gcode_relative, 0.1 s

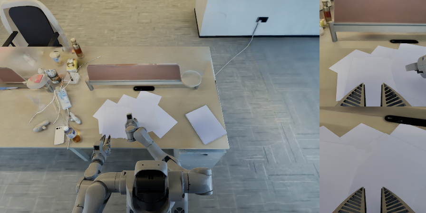R 551 201 76, 68 15 -72, 23 -97 2, 25. L 353 344 191, 88 2 -47, 2 -100 0, 26. Camera -143 -42 1385, 53 1 -85, 1 -100 -1

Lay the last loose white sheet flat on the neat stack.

T1 G91 G1 X-0.7 Y4.8 Z-0.1 A0.1 B-0.1 C-0.1 S26.7
T2 G91 G1 X0.0 Y0.0 Z0.0 A0.0 B0.0 C0.0 S27.1
